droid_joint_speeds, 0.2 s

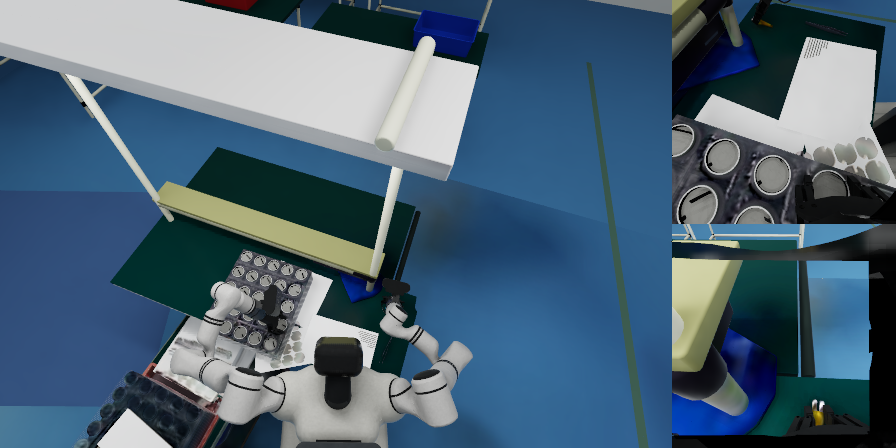R joints 25 103 -123 -101 -171 -83 247, 407 -230 18, 53 -14 -84, -26 -96 0, 16. L joints -21 -86 88 98 103 101 -116, 274 205 93, -1 -43 -91, -100 1 1, 47. Camera -123 14 1387, 55 0 -84, 1 -100 1

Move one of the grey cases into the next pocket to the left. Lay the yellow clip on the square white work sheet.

[0.00, 0.00, 0.00, 0.00, 0.00, 0.00, 0.00, 0.50, 0.00, 0.00, 0.00, 0.00, 0.00, 0.00, 0.00, 0.41]
